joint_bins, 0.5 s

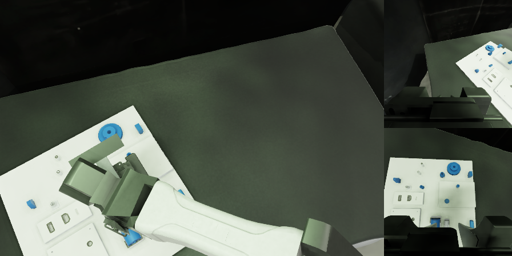R joints 49 116 97 -48 16 28, 314 69 96, 46 10 -88, 28 -96 4, 56. L joints 51 107 87 -49 46 62, 330 509 132, 72 -26 -65, -34 -94 0, 25. Camera 140 -7 754, 41 -12 -90, -29 -96 0

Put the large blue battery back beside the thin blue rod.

138 141 133 113 120 143 193 128 128 129 127 128 128 87
